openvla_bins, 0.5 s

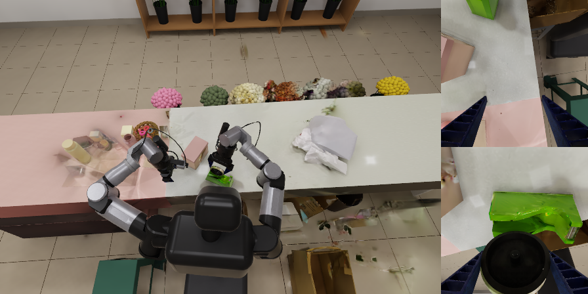R -17 134 1259, -25 62 74, 91 42 -4, 83. L -256 152 1206, 26 50 83, -9 86 -50, 78. Camera 1298, 0 -50 -87

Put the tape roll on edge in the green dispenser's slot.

124 130 128 125 130 128 103 118 128 125 128 126 124 198
